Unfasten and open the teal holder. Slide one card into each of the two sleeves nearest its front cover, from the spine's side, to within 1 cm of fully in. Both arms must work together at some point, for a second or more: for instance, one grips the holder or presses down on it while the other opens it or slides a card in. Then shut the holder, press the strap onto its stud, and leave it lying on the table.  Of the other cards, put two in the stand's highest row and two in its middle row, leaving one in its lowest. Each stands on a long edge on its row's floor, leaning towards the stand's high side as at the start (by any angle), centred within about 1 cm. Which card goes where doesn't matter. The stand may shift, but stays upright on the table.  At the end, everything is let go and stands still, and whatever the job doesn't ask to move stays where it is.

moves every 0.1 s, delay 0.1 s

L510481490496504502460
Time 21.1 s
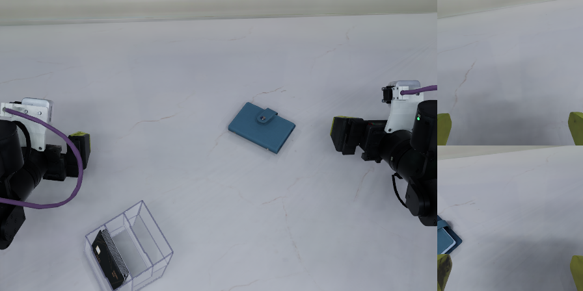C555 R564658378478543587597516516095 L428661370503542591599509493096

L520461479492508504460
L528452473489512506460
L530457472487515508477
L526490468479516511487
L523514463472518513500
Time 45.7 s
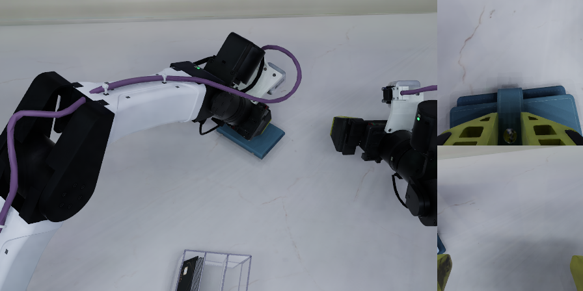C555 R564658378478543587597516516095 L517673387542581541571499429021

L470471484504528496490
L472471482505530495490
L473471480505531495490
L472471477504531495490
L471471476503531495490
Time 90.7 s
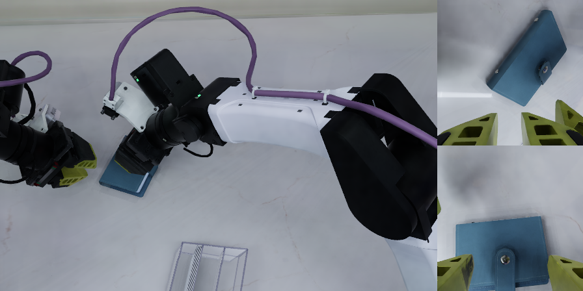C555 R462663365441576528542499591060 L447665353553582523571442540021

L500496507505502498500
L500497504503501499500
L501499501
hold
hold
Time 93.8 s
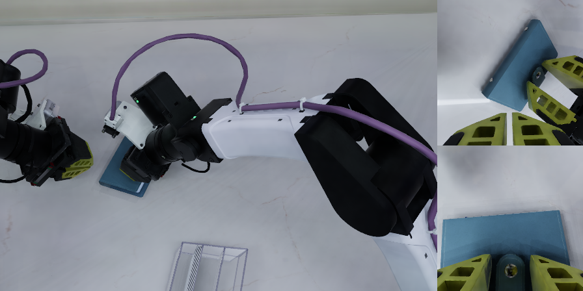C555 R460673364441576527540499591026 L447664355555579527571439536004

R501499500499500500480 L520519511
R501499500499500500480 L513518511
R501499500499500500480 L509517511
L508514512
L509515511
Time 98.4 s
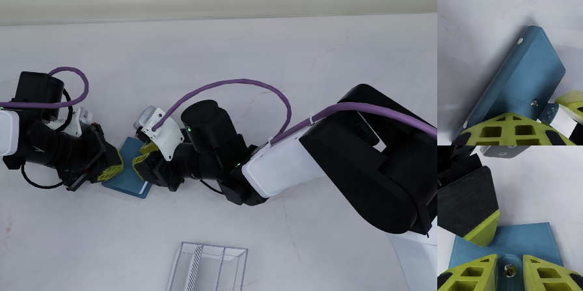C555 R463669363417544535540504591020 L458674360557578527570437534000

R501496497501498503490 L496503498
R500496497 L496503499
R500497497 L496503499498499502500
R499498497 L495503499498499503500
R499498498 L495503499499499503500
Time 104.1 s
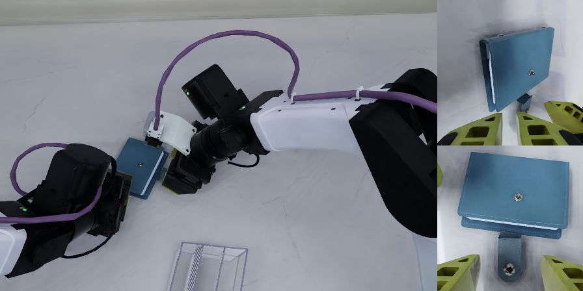C555 R477671357439578513520500598049 L462668347523569569523428565026

R499508499 L499512503
R499511499 L499513503
R499513498 L499514503
R499515498 L498513502
R499515498 L498510501
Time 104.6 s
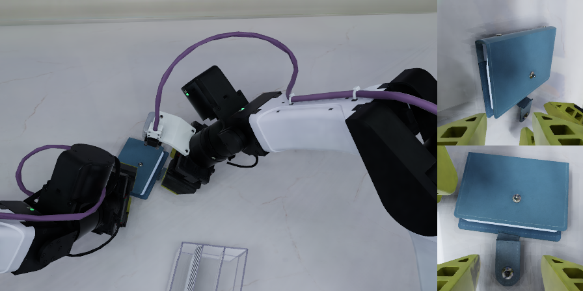C555 R477672358438578513520499598049 L463670348523568569523427565039

R500514497499501499500 L497508500
R500512496 L497508499
R501510496 L496509498498499502500
R501510495 L496509498498499502500
R502511495 L496508498498499502500
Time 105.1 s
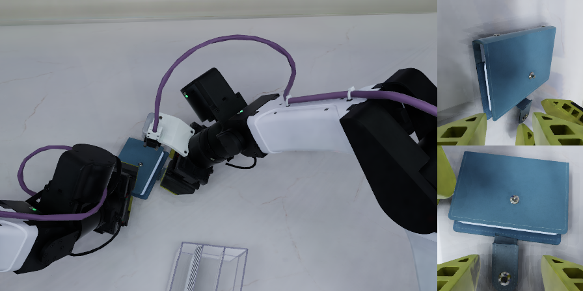C555 R476673359438577514520499598049 L464671349524568569522427564039

R502511495 L496506498
R503511496 L497504499
R504510496 L497503499
R504507497 L497502499
R503503499 L497502499
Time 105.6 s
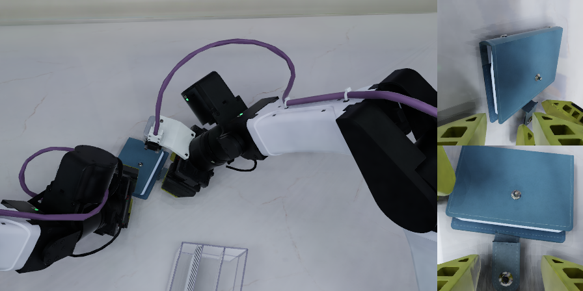C555 R476675358438578513520500598049 L463672349523569568523428565039

R501501500 L497501499
L497501499
L497502499
L498502499
L498502498
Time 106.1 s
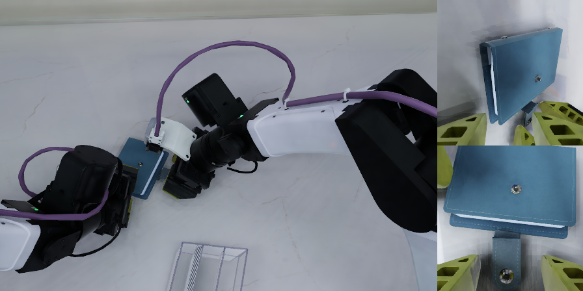C555 R477676358439578513521500598049 L463672349523569569523428565039

L499501499
hold
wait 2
R500499499500499500495
R500499500500499500495
R500499500500499500490
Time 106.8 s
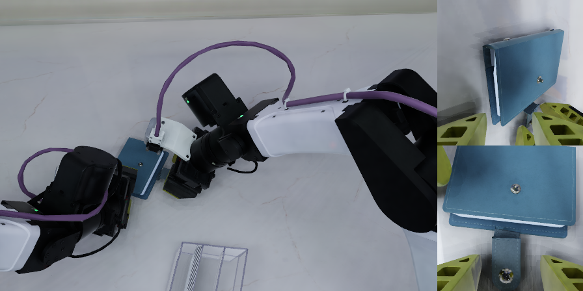C555 R477676358439578513521500598046 L463672349522569569523428565039

R500499500500499500490
R500499500500499500490
R500499500500499500490
R500499500500499500490
R500499500500500500490
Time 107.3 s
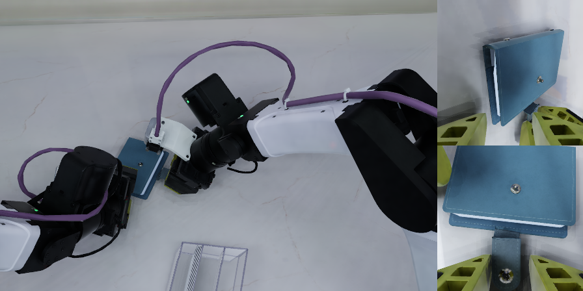C555 R477676358439578513521500598028 L463672349522569569523428565039

R500499500500500500490
R500499500500500500490
R500499500500500500490
R500499500500500500495
R500500500500500500495
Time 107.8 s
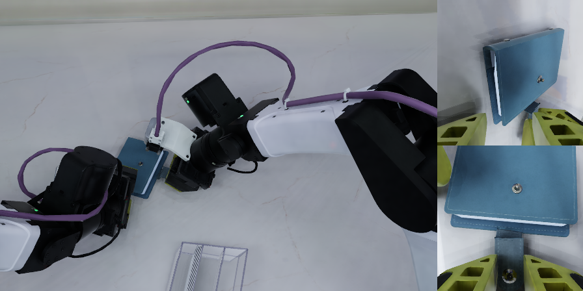C555 R477676358439578513521500598021 L463672349522569569523428565039

R500499500500500500495
R500499500500500500505
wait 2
L501500503
L502500506500499499500
L503499508
L504499511500498499500
L505497513
L505497514
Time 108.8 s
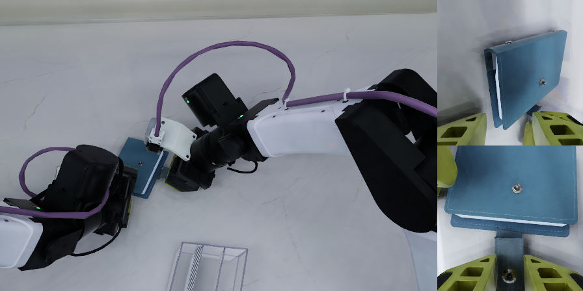C555 R477676358439578513521500598021 L463673350521570568523429566039

L503498510
L503498507
L503498505
L503498505
L503498505
L503498505
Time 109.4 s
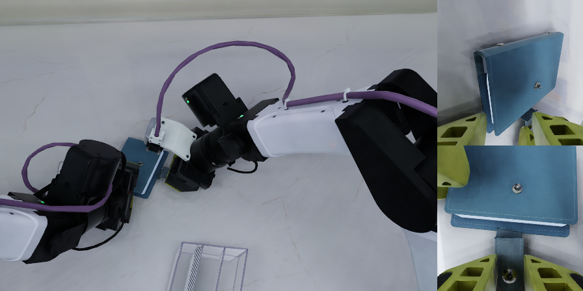C555 R477676358439578513521500598021 L463673351521570568522429567039

L503498505
L502498503
L501498502
L501499501
L501499501
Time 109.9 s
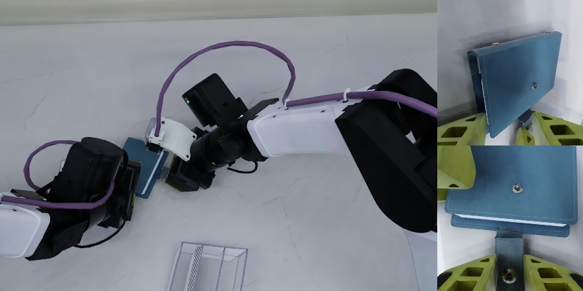C555 R477676358439578513521500598021 L464673352521570568522429567039

L501499502
L500499501
L501498502
L500498501
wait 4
L499491500502500499500
L498482500505500498500
L497477500506500497500
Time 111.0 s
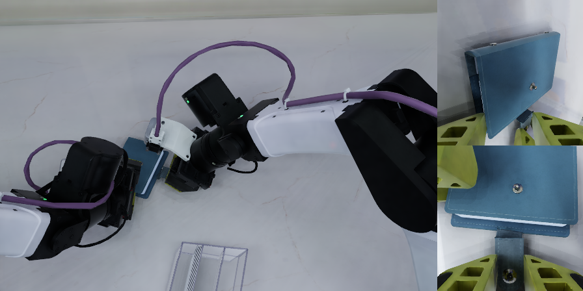C555 R477676358439578513521500598021 L464672353521569569521428566039

L496475499507500497500
L494477500501500500500
L492479501495500503500
L488480503493500504500
L486480502494502504500
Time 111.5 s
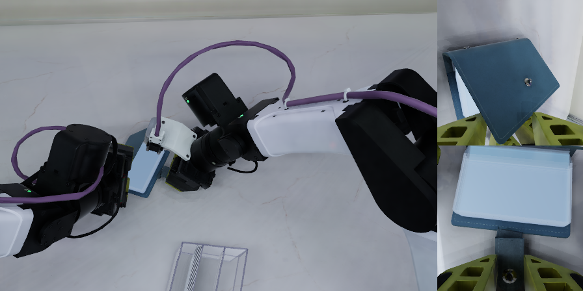C555 R477676358440578514522500598021 L462663355520566572517425564039

L482485499495503503500
L480490497495505503500
L478495498496506503500
L477496501496507502500
L479501501497508501500
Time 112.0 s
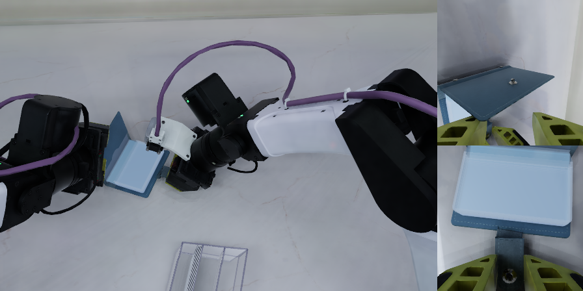C555 R477676358440578514522500598021 L452657359515568572516427566039

L483503502498508501500
L490506500499509500500
L499506498499509500500
L502510497498508500500
L503512497498508500500
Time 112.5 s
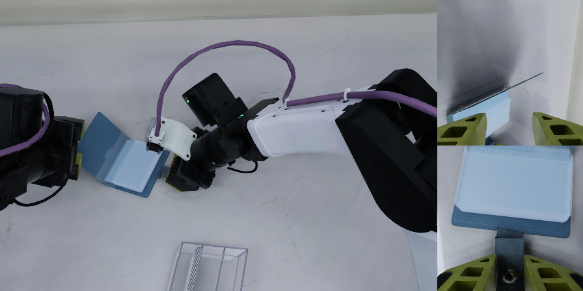C555 R477676358440578514522500598021 L442657362515569571516427567039

L501514497498507500500
L500513497499506500500
L502514497499506499500
L502515495499506499500
L501516495498506500500
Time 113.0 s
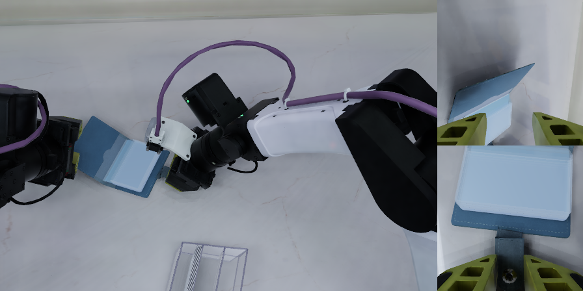C555 R477676358440578514522500598021 L440659363516569571517427566039

L502514494498506500500
L504511494498506500500
L506510493498506500500
L506509492498506499500
L506510492498505499500
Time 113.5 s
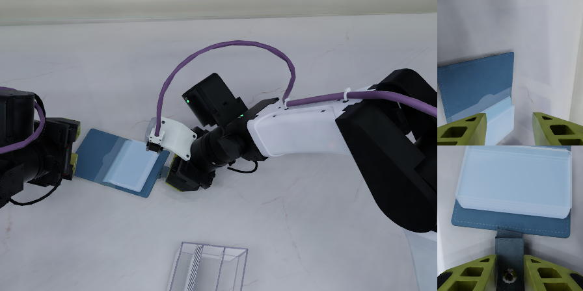C555 R477676358440578514522500598021 L439661364516568571518427566039

L506510492498505500500
L505509492498504500500
L504505495499503500500
L504502498
L503500499
